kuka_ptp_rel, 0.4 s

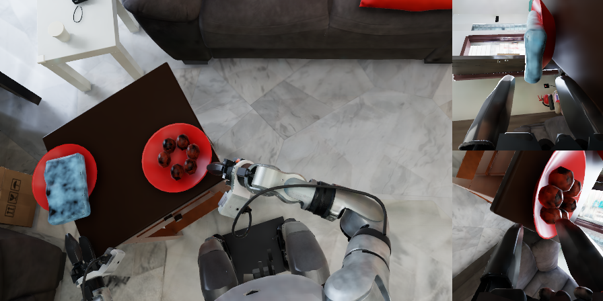R joints -34 -31 44 -9 -46 -2 52, 299 11 822, 43 56 -71, 38 60 71, 35. L joints 18 49 2 25 43 -13 31, 251 380 809, 97 21 -10, -10 1 -99, 45. Camera 137 -56 1615, 24 4 -97, -30 -95 -12

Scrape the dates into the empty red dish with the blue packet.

R: PTP_REL {A1 -0.12, A2 0.19, A3 0.07, A4 0.28, A5 -0.04, A6 -0.01, A7 -0.06}
R: GRIP(35.4)
L: PTP_REL {A1 -0.29, A2 -0.08, A3 -0.23, A4 0.30, A5 0.08, A6 0.03, A7 0.13}
L: GRIP(46.1)
